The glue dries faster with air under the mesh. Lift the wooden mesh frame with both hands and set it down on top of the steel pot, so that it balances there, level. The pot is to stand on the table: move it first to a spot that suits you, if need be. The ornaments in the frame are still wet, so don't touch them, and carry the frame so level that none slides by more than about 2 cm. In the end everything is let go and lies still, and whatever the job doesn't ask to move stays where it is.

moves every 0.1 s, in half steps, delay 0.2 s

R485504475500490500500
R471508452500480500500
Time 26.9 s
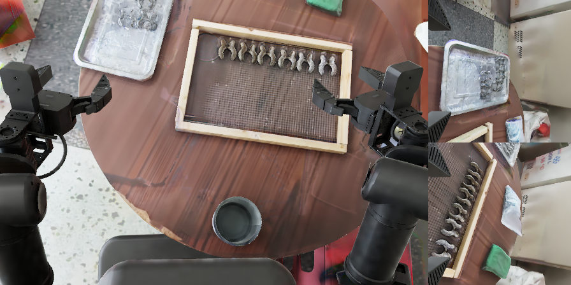C575 R579680336472558576595504532108e579671213 L444681335514557581599498484108e433677210

R456516418502470500500
R443518397502464500500
R439526383500460500500e528464377
R437524382500458500500e533452380
R444528376500458498500
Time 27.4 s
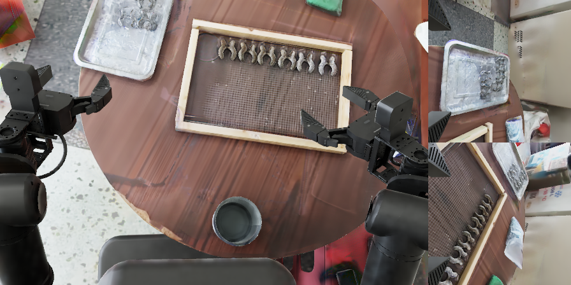C575 R567681319453555568583503555108e582668196 L444681335514557581599498484108e433677210

R438526378500458498500
R438528378498458499500
R434524379500456500500e531432426
R436524380500458500500e537430437
R438528378498458499500
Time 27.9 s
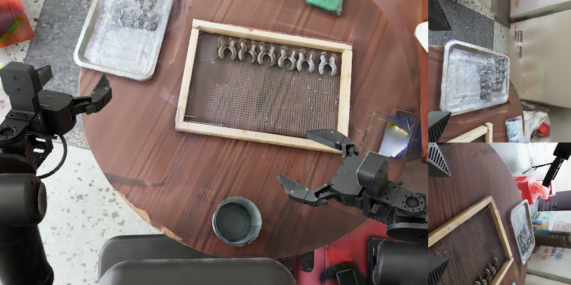C575 R549685289430554546555501583108e587656172 L444681335514557581599498484108e433677210

R436524380498458500500
R438522388498460500500
R453518413498468500500
R465514435498476500500
R483508465500488500500
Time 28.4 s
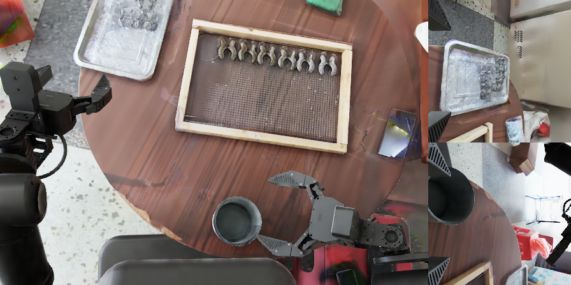C575 R533690261418554518521499598108e593642161 L444681335514557581599498484108e433677210

R493504487
R499502496
hold
hold
hold
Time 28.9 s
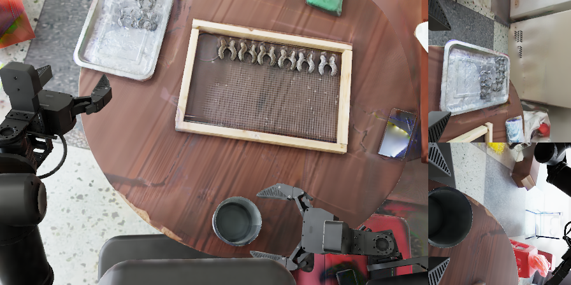C575 R530691255417554511513499599108e594640160 L444681335514557581599498484108e433677210

hold
R497526503
R493550504
R478556504
R468552504
R462542506
R460532506
R474514505500500502460
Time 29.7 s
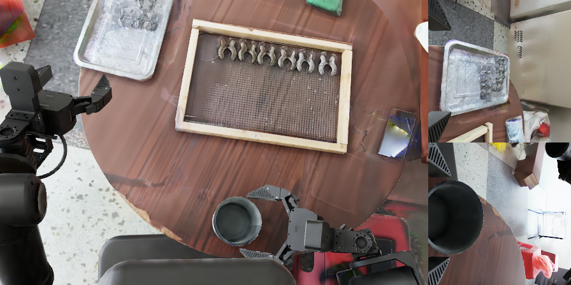C575 R526703256417555512513499599108e593644162 L444681335514557581599498484108e433677210

R492504502498500500460
R500502502500500500460
R500502500500500500460
R500502500500500500460
R500502500500500500460
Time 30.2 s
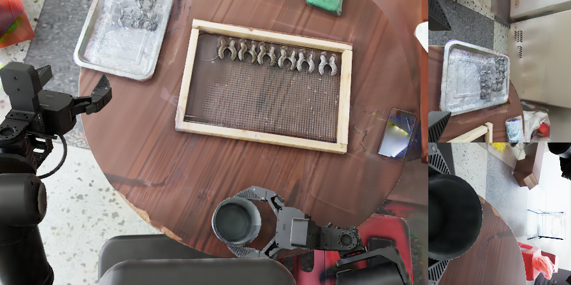C575 R522706256417554512513499599099e592647164 L444681335514557581599498484108e433677210

R500480500
R500458500
R498444500
R498448500
R500470500
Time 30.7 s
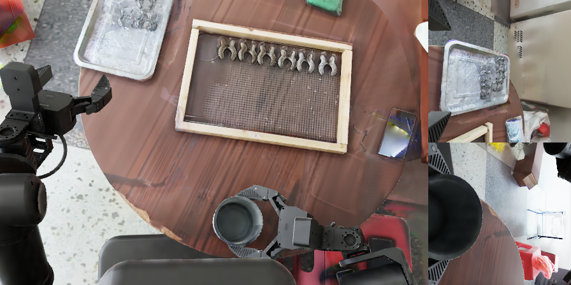C575 R522701256417554511514500599099e592646163 L444681335514557581599498484108e433677210

R498488500
R498496499
R498494499
R498494499
R498496500
hold
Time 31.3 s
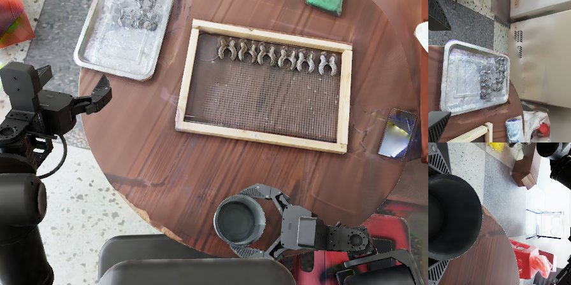C575 R522696257417554512514500599099e593645163 L444681335514557581599498484108e433677210

hold
R489498521
R480498542
R464496569
R454498588
R449496600
R448496604
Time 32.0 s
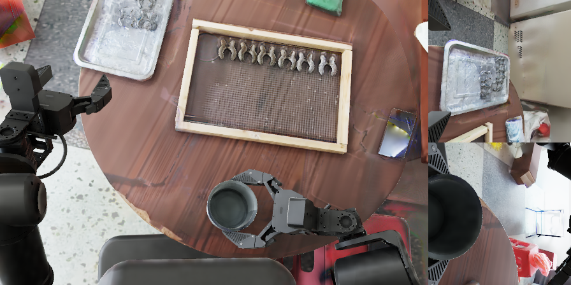C575 R517696266417554511514500599099e592652172 L444681335514557581599498484108e433677210

R452508595
R456520586
R473534554
R488538526
R498538507
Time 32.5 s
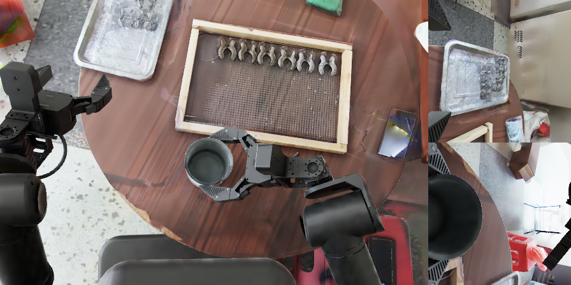C575 R505699288417554511513499599099e588666195 L444681335514557581599498484108e433677210

R499530504
R500516502
R500506502
hold
hold
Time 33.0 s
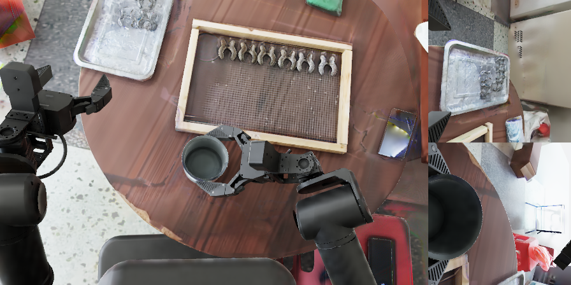C575 R504705290416554511513500599099e587667198 L444681335514557581599498484108e433677210

R500502502500502500514
R500502502500502500509
R500502500500500498507
R500502500500500498504
hold
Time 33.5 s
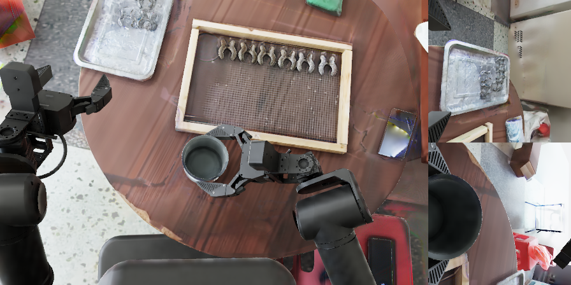C575 R504706291417554512514499599105e587667198 L444681335514557581599498484108e433677210

hold
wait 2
R522482496 L517506510
R542464493 L533510523
R552434493 L561518536498502500488
R550412493 L574524547498500500488
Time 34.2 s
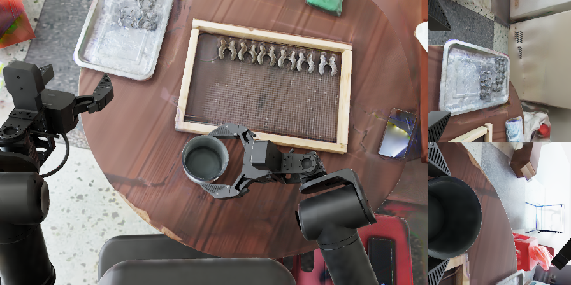C575 R507703290417554511513500599108e588666197 L446682336514557581599498485108e434677212

R580436506500500494490 L591526555498502500480
R609474515500500485490 L593528557496502501485e526494553
R630508525499502480480 L595528558496502501482e520492555
R635522525496500478484 L587528558499502502487
R637528527496500478478 L593528557498502500483
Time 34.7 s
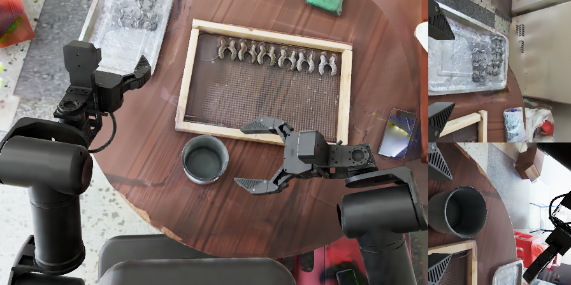C575 R527690291420559511513499599099e597662197 L465688349513559580599499485087e443676222

R635526529496502478485 L591530557496502501487
R635526527496502478479 L587530558497502503483
R635524525497500480485e557450522 L589528558497502503487
R630524525497500480479e558446524 L584528553497502503484
R632526522496500478485 L577526551499500502489
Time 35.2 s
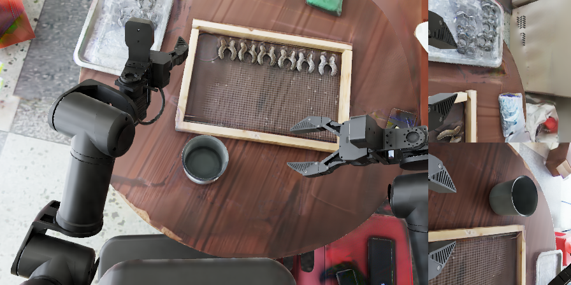C575 R560696297433574508512500599069e610653202 L488696364513561579599499485064e446672237

R599520516496500484485 L557520537499500502489
R574512514499502488491 L540516527499502502494
R537506507500502494495e520474507 L519506516
R513502503e516480504 L505504505
R503504497
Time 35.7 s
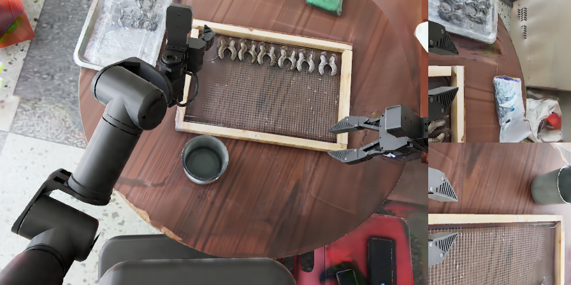C575 R585701301444582507512500599047e619645207 L503700373513562578599500484048e448666250

R500504498
hold
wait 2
R502518501 L498516499
R505536503 L498534499
R502548501 L497552495
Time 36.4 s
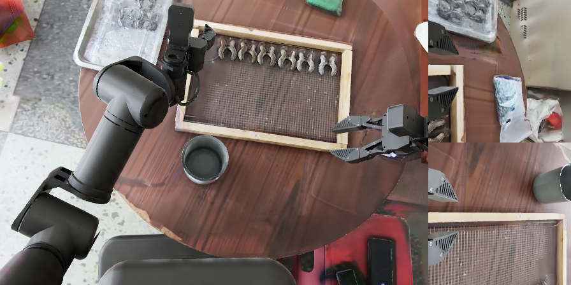C575 R586702301444583507512500599046e620643207 L503701374512561578599500484048e448665251

R500550502 L497556495e475498506
R498544500e499504511 L497550497e470494514
R498538500e498502509 L492542502
R500520500498498500460 L502522500500502502460
R500506500500500500460 L501508498499500502460
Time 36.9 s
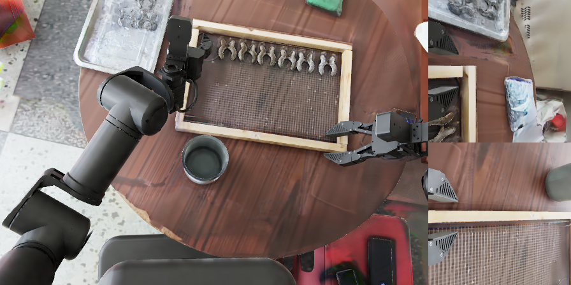C575 R587713302444583507512500599046e619644209 L503712374512562578599500484048e444665251

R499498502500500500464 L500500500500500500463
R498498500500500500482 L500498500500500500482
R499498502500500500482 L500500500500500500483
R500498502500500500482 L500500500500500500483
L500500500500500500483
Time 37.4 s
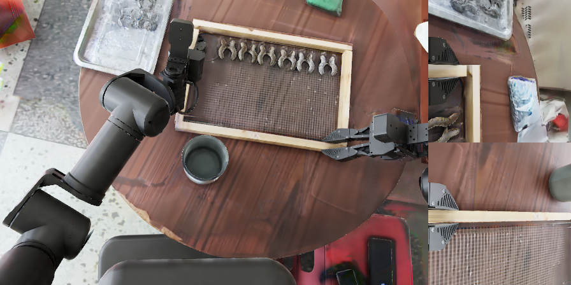C575 R587715302444583506512501599019e619644209 L503714374512562578599501484018e444665252

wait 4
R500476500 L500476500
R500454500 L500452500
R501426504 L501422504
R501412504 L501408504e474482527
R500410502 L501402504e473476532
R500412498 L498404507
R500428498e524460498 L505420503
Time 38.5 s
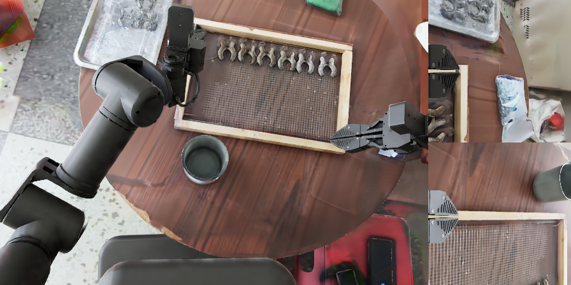C575 R587699302444582506513501599001e622640208 L503699373512563577599500485002e442663254

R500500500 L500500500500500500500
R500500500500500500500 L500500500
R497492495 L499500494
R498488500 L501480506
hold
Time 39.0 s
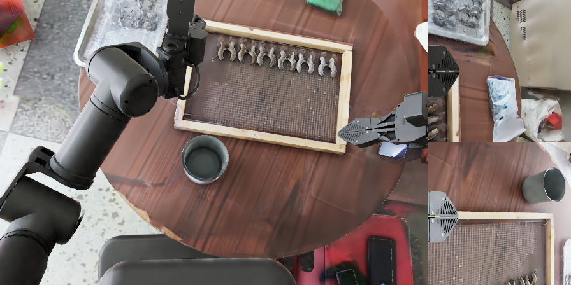C575 R586689303443582507513500599000e625635208 L503690373511563577599502484000e441661257

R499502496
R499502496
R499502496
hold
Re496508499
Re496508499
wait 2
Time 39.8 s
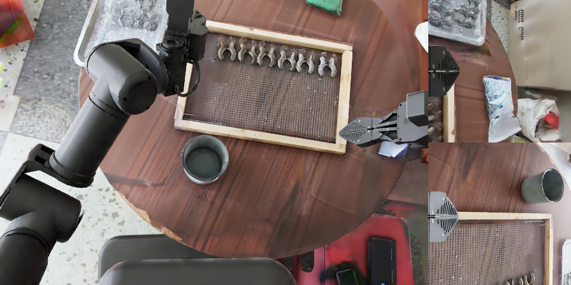C575 R586688302443582507512500599000e625636208 L503688373512563577599501484000e441660258

hold
R498522500500500500540 L500520502502500500540
R498542499500500500540 L501540504502500500540
R499556494498502499538 L500560500500502500539
R499558494498502499520 L500560500500502500520e480498501
R497558495498500500508e496504501 L500560500498502500509e481496505
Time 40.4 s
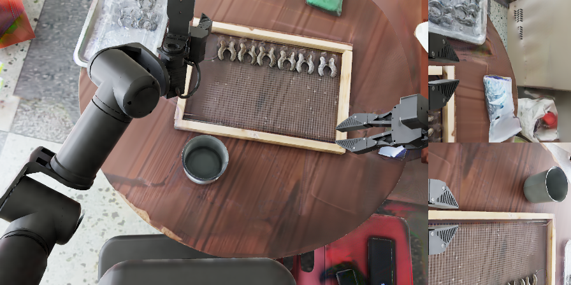C575 R586693302444582507513500599032e624637208 L504692374513561578599500484032e441661257

R499560496e497506503 L497558503
R501558496 L500554502
R501556498 L500556498
R500550498 L501554496
R500548500 L499550496e495498503
